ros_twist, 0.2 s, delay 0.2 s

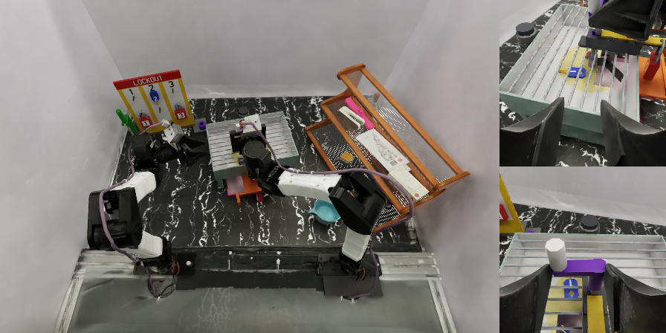R 387 35 226, 98 21 -3, 21 -98 3, 57. L 348 182 193, 44 -89 -5, -90 -44 2, 40. Camera -192 2 962, 51 2 -86, 1 -100 -2

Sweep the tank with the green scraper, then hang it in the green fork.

right_twist: {linear: {x: 0.000, y: 0.000, z: 0.000}, angular: {x: 0.00, y: 0.00, z: 0.00}}
right_gripper: {position: 0.016}
left_twist: {linear: {x: 0.000, y: 0.000, z: 0.000}, angular: {x: 0.00, y: 0.00, z: 0.00}}
left_gripper: {position: 0.040}
